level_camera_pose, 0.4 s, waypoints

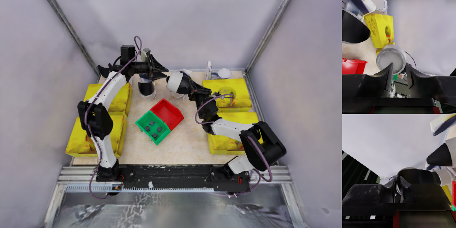R 82 581 517, -12 -12 99, -33 94 7, 12. L -49 555 560, 93 27 27, 28 -96 -1, 36. Camera 857, -3 87 49, 100 3 0
R521645379488488599467594507012 L488639390593527527528404499036

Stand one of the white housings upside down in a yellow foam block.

R521645379488488599467594507000 L492638388592526529528404496035
